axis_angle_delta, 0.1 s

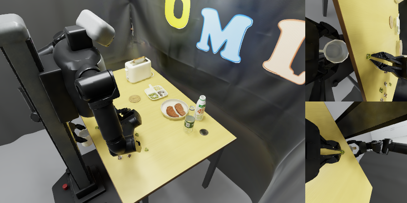R 24 76 12, -65 53 -54, 63 78 0, 11. L -62 132 -85, 66 -24 -71, -34 -94 1, 80. Camera -121 -832 962, 41 64 -65, 85 -53 0

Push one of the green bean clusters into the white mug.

right position: -1.0 0.8 0.2; rotation: 0.83 0.49 0.28 0.4; gripper: 1.1
left position: 0.0 0.0 0.0; gripper: 3.9
